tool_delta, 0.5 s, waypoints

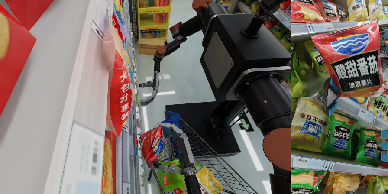R -37 963 727, -100 9 1, 4 33 94, 139, tips -101 -35 149, -161 -197 129, -134 -218 126, -104 -235 124. L 50 726 193, -99 10 3, 0 -26 97, 104, tips -103 42 146, -136 173 142, -103 183 141, -70 191 140. Camera 583, 0 83 57, 100 0 0

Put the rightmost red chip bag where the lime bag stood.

R500500500500500500501t500499500i501501501r500500500 L508495555530503500499t500499500i500500500m500500500r500501500
